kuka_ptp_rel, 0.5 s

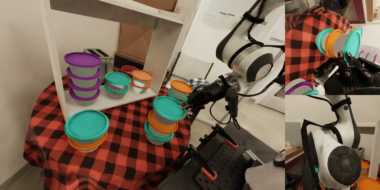R joints -3 13 -26 -157 80 126 -78, 339 -32 200, 33 67 -67, 27 61 74, 14. Camera 178 415 494, 57 -61 -56, -59 -77 24

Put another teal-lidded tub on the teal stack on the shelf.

PTP_REL {A1 0.43, A2 0.03, A3 -0.46, A4 0.05, A5 0.05, A6 -0.13, A7 0.03}
GRIP(0.1)
